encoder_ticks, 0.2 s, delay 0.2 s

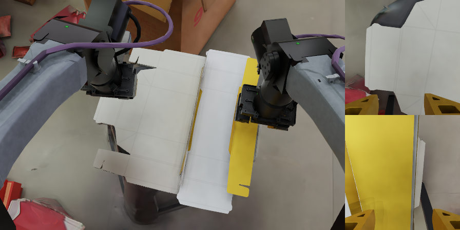R joints 14 113 85 -63 0 20, 352 -147 73, -2 -1 -100, -11 -99 1, 46. L joints -13 106 81 -53 -3 -12, 383 152 107, 22 -1 -97, 0 -100 1, 35. Camera 118 7 700, 34 4 -94, 10 -99 0
2202,3332,3014,1329,2050,2273,46,1904,3249,2975,1443,2019,1909,35

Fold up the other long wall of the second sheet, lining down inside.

2201,3359,2957,1421,2050,2267,46,1904,3251,2975,1443,2019,1909,36
